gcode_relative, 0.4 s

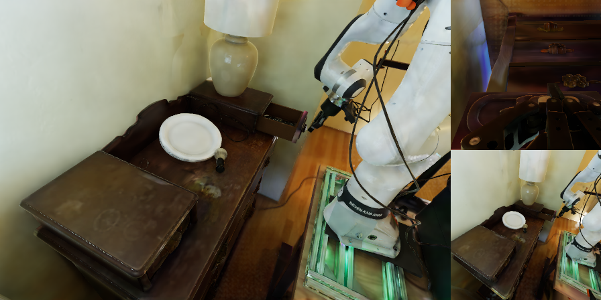R 189 -412 54, 30 1 -95, -1 100 1, 0. Camera 225 557 604, 28 -71 -64, -89 -44 9

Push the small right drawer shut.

G91 G1 X55.1 Y-0.1 Z0.6 A-0.1 B-0.1 C0.1 S0.4
